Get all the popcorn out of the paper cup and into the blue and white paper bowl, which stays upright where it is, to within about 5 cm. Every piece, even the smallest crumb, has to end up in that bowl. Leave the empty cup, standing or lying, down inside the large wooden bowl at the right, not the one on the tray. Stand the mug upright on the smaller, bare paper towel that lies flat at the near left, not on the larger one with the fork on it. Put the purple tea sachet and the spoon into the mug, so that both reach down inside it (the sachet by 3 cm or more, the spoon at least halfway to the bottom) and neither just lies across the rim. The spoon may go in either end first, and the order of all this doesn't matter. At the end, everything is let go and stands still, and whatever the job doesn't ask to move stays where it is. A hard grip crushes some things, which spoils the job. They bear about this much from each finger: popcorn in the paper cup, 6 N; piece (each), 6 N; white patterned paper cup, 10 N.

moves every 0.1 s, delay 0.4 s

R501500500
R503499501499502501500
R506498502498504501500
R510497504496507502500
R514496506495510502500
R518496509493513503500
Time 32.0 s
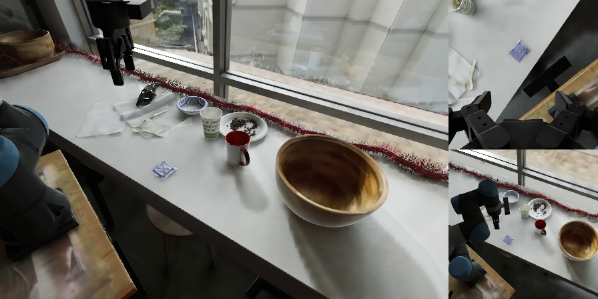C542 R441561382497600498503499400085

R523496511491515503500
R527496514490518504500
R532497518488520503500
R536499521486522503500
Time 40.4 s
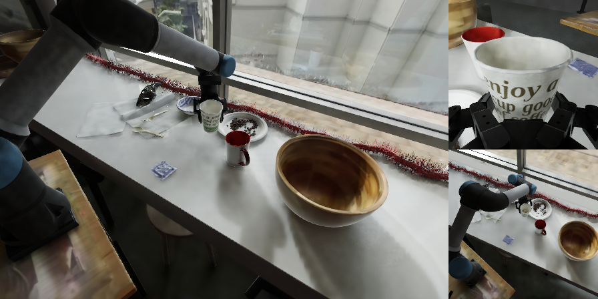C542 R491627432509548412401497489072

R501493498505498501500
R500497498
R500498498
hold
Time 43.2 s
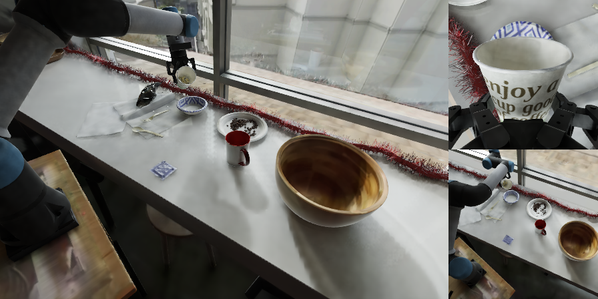C542 R455620505517593467411500455072

R499503501
R500502500
hold
hold
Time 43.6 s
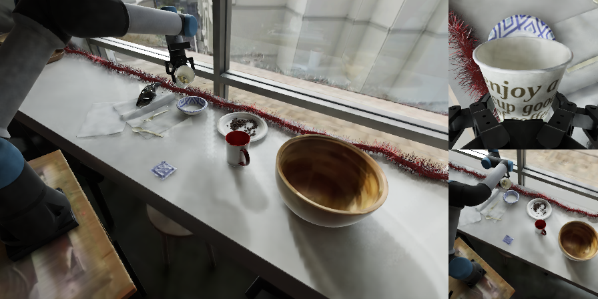C542 R453620507516593468411500454072

hold
hold
R501504501507500503500
R502509502514500507500
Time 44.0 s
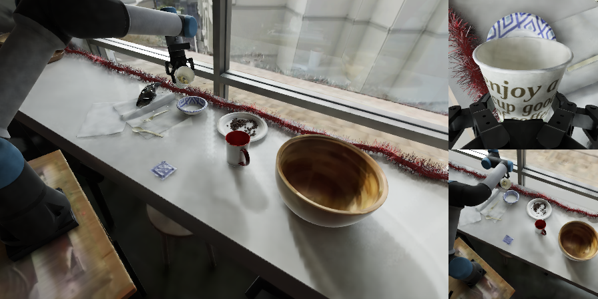C542 R453621507516593468411500454072

R501513503521500511500
R501514504526500513500
R500512503528500514500
R500509503529500515500
R500506501530500515500
R501504500530500515500
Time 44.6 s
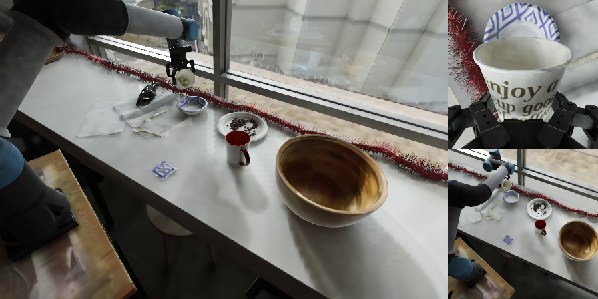C542 R453623507513596474411500454072

R501501498528500514500
R502499497527500513500
R502496496523500511500
R502493496520500510500
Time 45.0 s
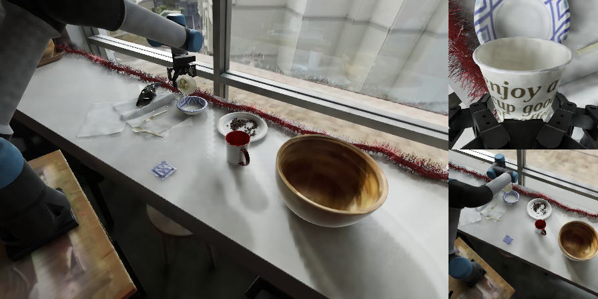C542 R453628508499600500411499454072

R503492496518500509500
R503491496517500508500
R503490496516500508500
R503489495516500507500
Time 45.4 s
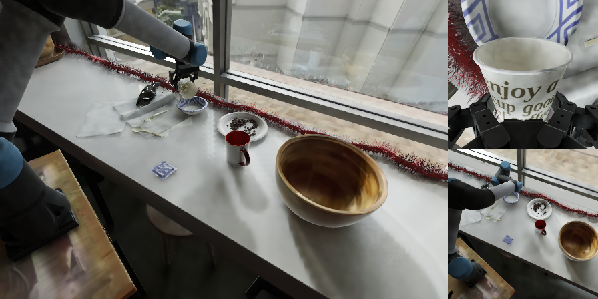C542 R453629508488597522411499454072

R503489495515500507500
R503489494515500507500
R504488494515500508500
R504488494515500508500
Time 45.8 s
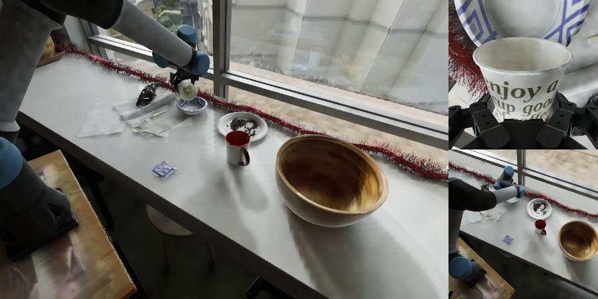C542 R454628507482592534411499454072

R504488493516500508500
R505487493516500507500
R505487492517501508500
R505486491517501508500
